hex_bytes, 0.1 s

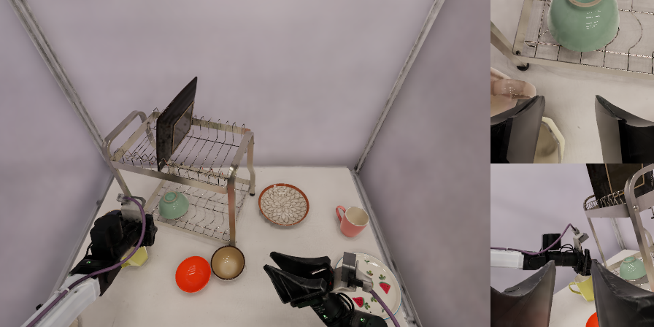R 60 524 209, -63 -53 56, 41 38 83, 34. L -328 729 411, 12 45 88, 99 1 -14, 49. Camera 877, 0 72 69, 100 0 0

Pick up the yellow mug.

8008008008008008009B17F97D77C08477A37DC90D
